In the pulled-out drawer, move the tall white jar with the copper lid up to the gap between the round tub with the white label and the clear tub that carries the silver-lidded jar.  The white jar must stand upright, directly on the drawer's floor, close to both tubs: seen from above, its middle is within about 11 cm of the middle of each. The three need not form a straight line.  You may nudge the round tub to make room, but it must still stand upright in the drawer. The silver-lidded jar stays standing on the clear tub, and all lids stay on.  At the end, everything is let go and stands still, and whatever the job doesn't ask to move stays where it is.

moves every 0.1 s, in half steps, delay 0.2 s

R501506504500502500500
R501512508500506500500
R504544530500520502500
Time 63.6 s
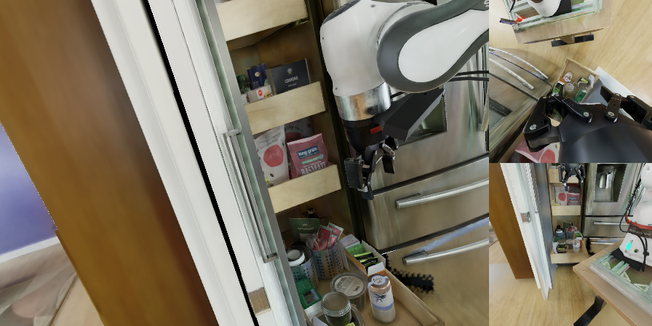C518 R552577391512598513422517439083e653487332

R504572552499534506500
R506606576500548508500
R507626588498556509500
R507638590498562509500
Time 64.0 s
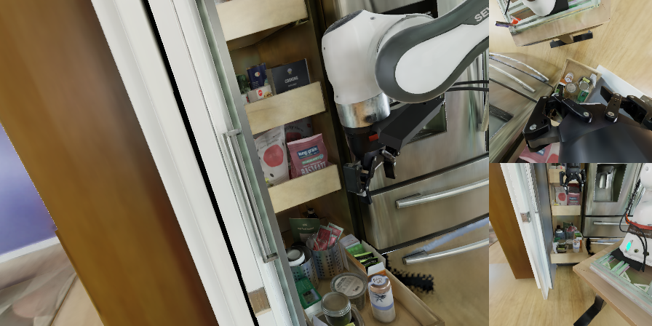C518 R553583395511599512417516447083e650486334

R505644591497564507500
R503646589497564507500
R502646587497564507500
R500648584497564507500
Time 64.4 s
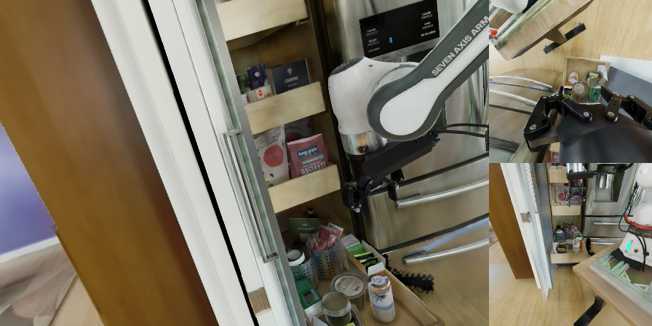C518 R555606410509599507403511478083e637483345

R499652582497564507500
R496654578498564509500
R492656575498564509500
R487660572496564509500
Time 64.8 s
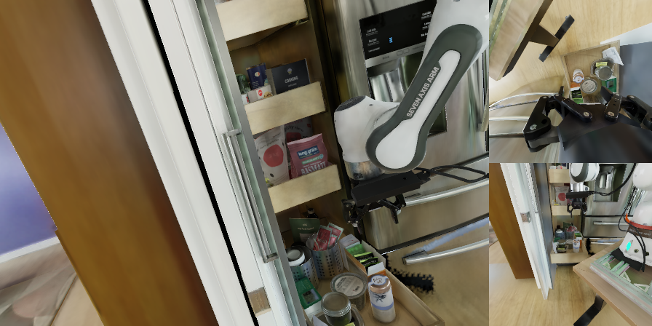C518 R558627422507600505401507510083e624485365

R487664572496564509500
R486662564496562509500
R486660556496560509500
R483634538497548507500
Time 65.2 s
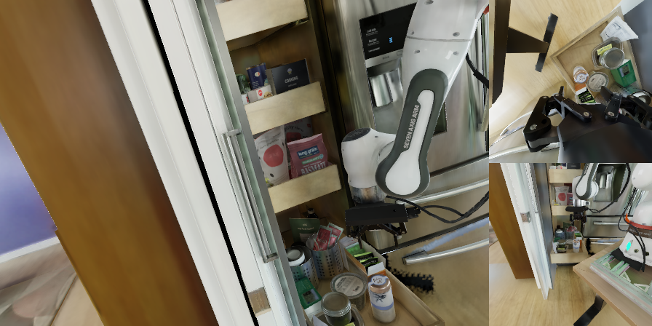C518 R558647430504600502407503537083e615491385

R483610528499538504500
R483572519500526502500
R483542517502516502500
R487518517504510501500
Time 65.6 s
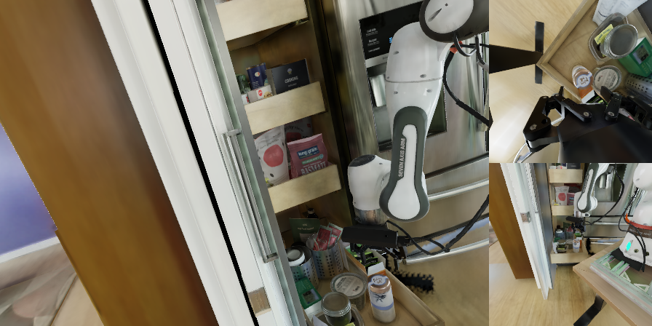C518 R559666434501600498419501559083e606504401

R489504516504506501500
R492500514
R494498511
R494500509
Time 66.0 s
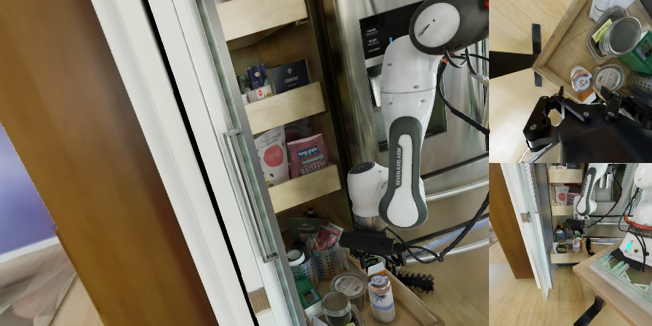C518 R558670435500600498422501562083e603507403

R494500509
R495500507
R497500505
hold
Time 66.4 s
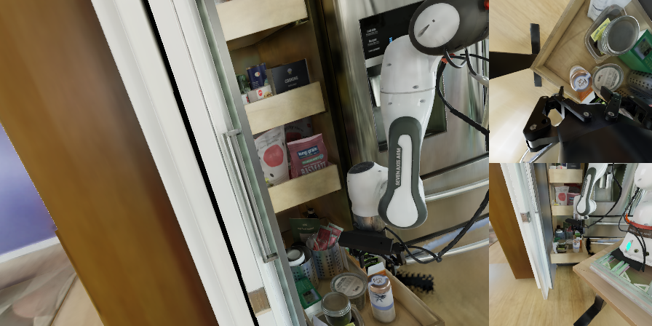C518 R557670436500600499422500563083e602507403

hold
hold
hold
hold
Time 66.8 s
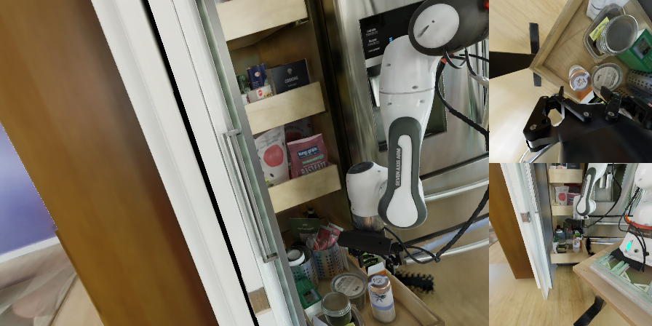C518 R557670436500600500422500563083e602508403

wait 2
R496526499
R493548497
R491562496
R493554497
R494548499
R496540503
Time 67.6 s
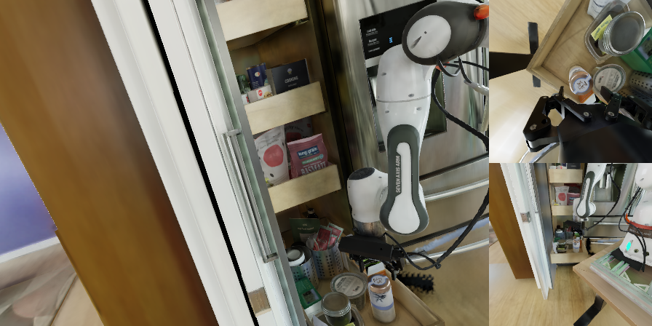C518 R556675436500600500422500563083e599511405

R497534505
R498530502
R498526502
R498524500
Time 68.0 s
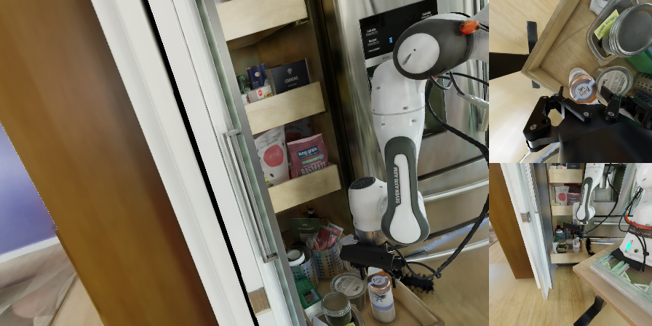C518 R556681436500600500422500563083e595516407

R498522500
R498522500
R498518502
R498512502
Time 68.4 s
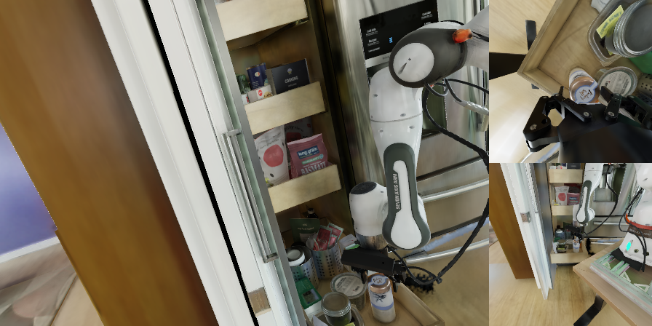C518 R556685435500600500422500563083e593519408

R498506502
hold
hold
hold
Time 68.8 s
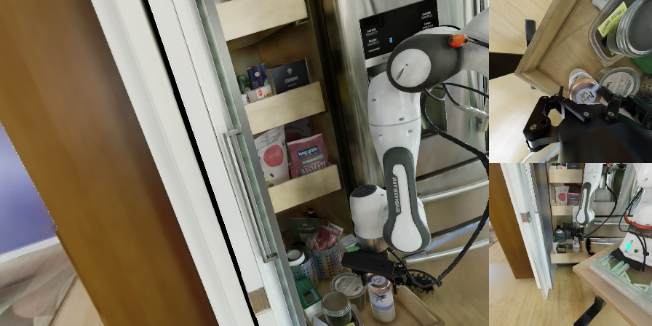C518 R556687436500600500422500563083e592521408

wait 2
R500500500500500500460
R500500500500500500460
R500498500500500500460
R500498500500500500460
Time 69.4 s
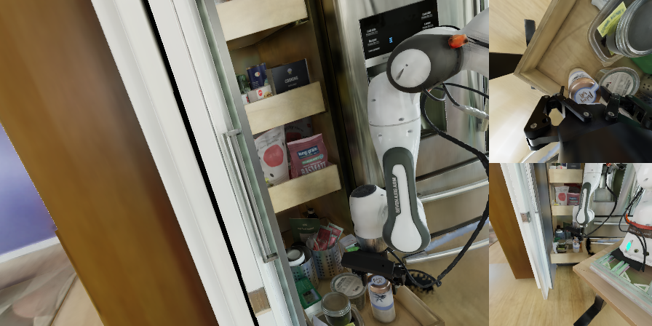C518 R556687436500600500422500563075e592521408

R502494498500500500460
R502488498500500500460
R491472487500500500460
R482456479
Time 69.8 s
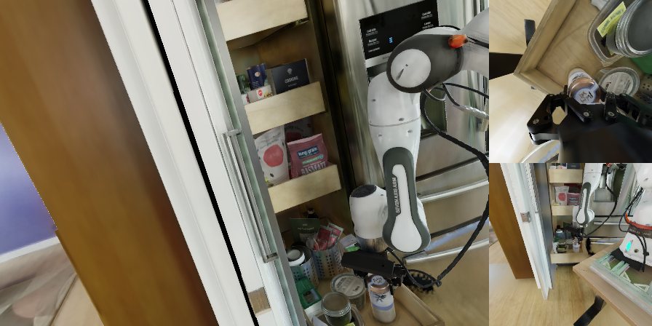C518 R556687436500600500422500563067e592521408

R460460471
R441464466
R441480470
R445496480
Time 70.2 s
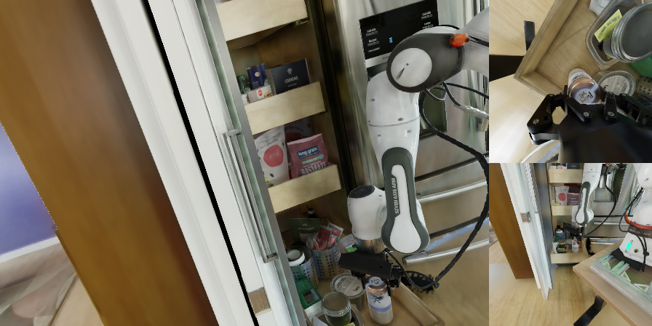C518 R552686434499600500422499563067e591521407

R464502493
R478506500
R489506504
R493504505
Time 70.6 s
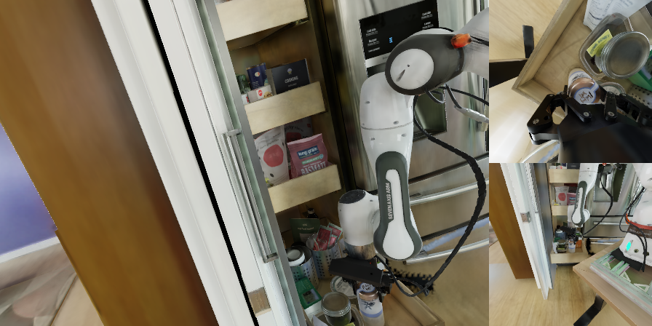C518 R545686430499600501422498562067e587521404

R494500503
R494500503
R496500501
R496500501
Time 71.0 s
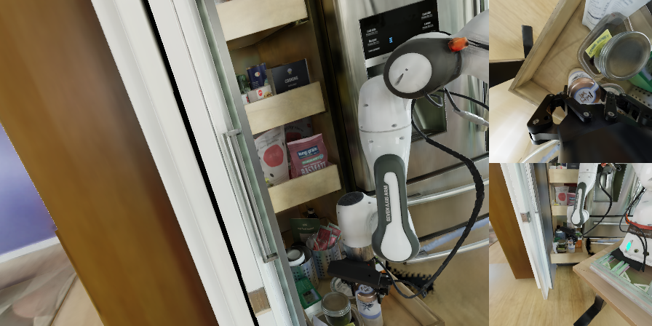C518 R544687431499600501422499562067e587523404

R496500501
R496500501
R496500501
hold
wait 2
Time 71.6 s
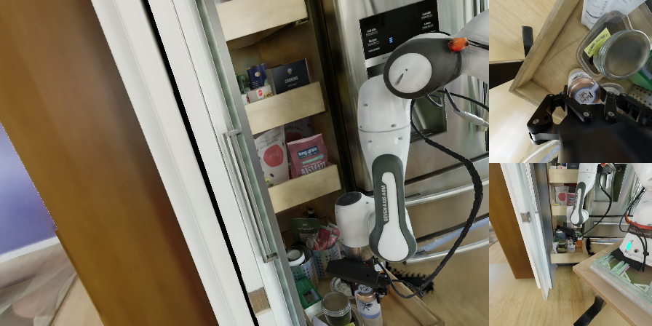C518 R544687431500600500423500564067e586523404

hold
hold
hold
R502500498500498500517
R502500498500498500517
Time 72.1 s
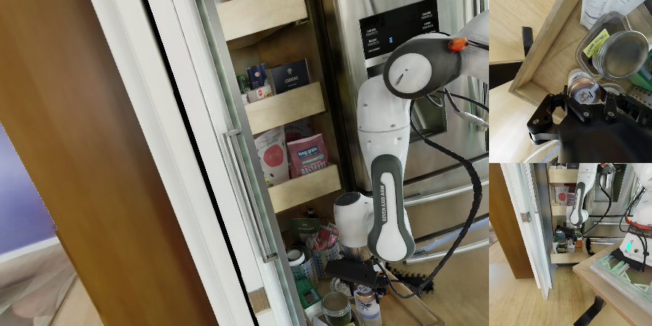C518 R543687431500600500423500564067e586523404

R502500498500500500517
R504498497500500500511
R507496497
R511492496
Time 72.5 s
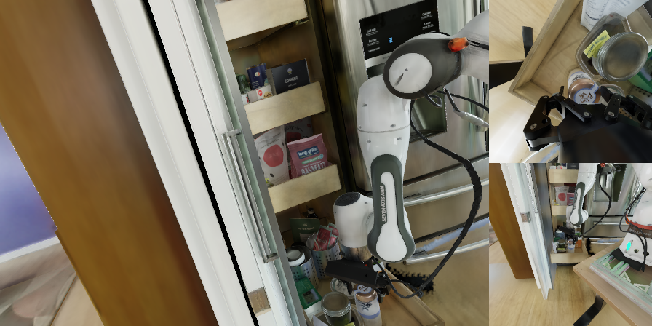C518 R543687431500600500422500563083e586523404

R511482494
R513470493
R511450496
R511432496
R513406495
R515390493
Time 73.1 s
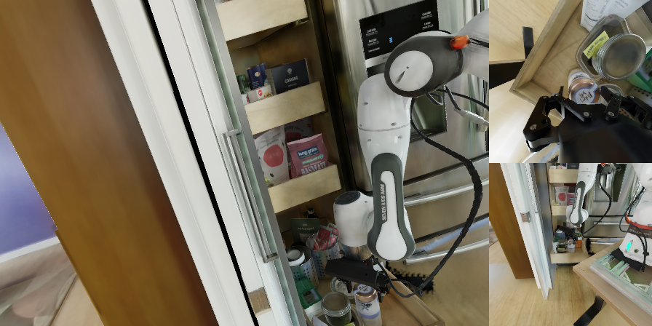C518 R543685431499600500422499563084e587521403

R515376493
R515370495
R515384495
R517402495
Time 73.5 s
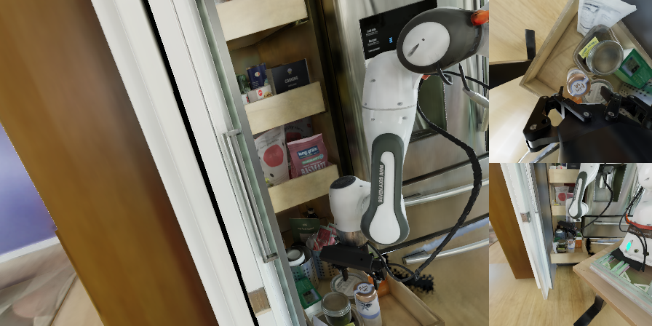C518 R542672431499600500422499563084e593512400

R519430492
R519454492
R519474492
R517484493
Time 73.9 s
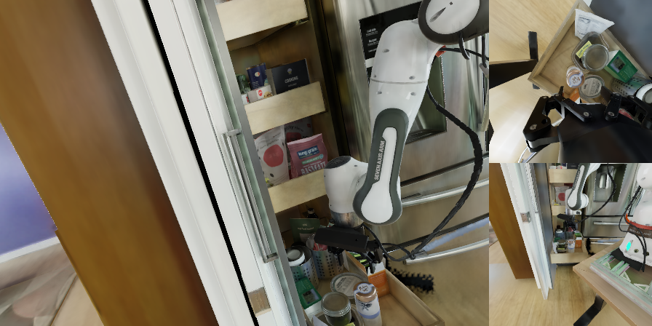C518 R541660432499600500422499563084e600503395

R515488493
R513488495
R511488496
R510488498
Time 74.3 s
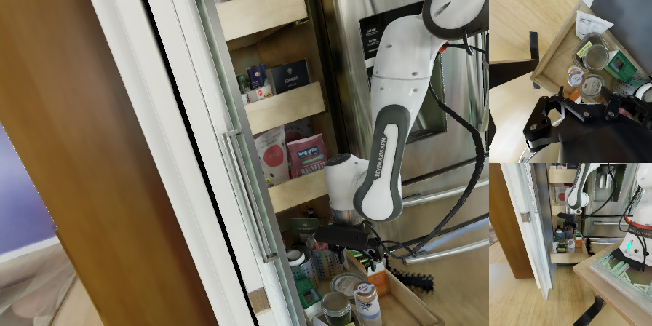C518 R542658431499600500422500563084e601502394

R508490499
R504494499
hold
hold
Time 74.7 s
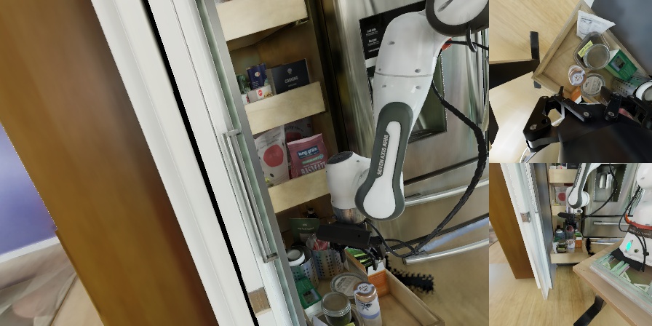C518 R543657431500600500422500563084e602501393

hold
hold
hold
hold
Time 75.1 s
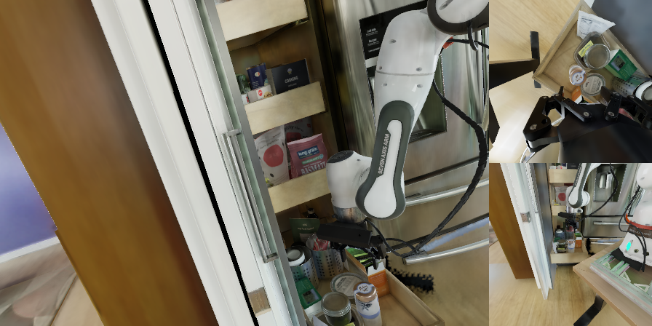C518 R544657431500600500422500563084e602500393

hold
hold
hold
hold
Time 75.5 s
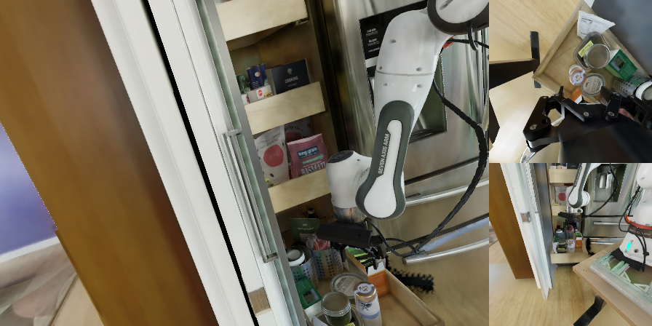C518 R544657431500600500422500563084e602500393

hold
hold
hold
hold
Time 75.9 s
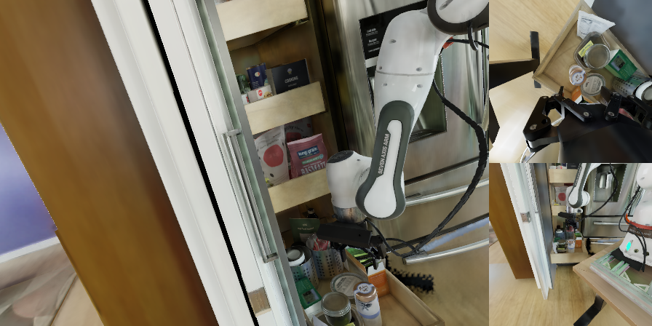C518 R544657431500600500422500563084e602500393

done
